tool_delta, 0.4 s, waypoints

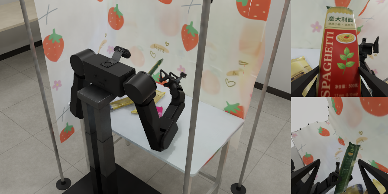R 126 929 1622, -40 -44 80, 62 52 59, 98. L 1 1052 1705, 99 -10 -6, -12 -62 -78, 74. Camera 1225, 0 56 83, 100 0 0

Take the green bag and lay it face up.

R479486483483482491502 L511445420552476510459
